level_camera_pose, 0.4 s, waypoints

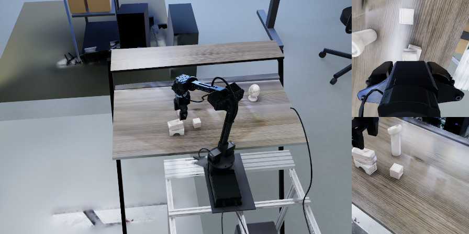R 17 978 990, 0 100 0, 33 0 -94, 55. Camera 1090, 0 71 70, 100 0 0
R504745498500600500533500406055

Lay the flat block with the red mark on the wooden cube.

R499747495500600500536500407056
